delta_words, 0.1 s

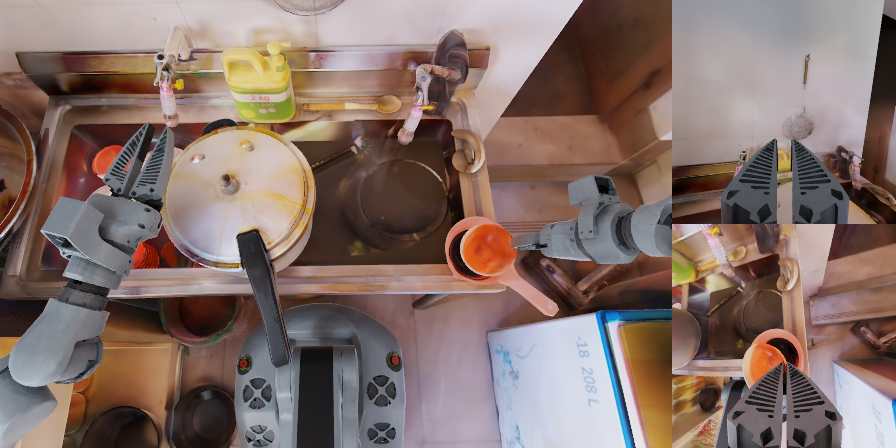R 367 753 204, -23 96 18, 97 24 -4, 2. L -277 524 317, 25 -1 97, 97 -6 -25, 24. Camera 1186, 0 95 31, 100 0 0

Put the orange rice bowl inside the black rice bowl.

R down 7 away 2 cw 2 tipleft 1 close 2 L right 0 tipaway 0 open 1
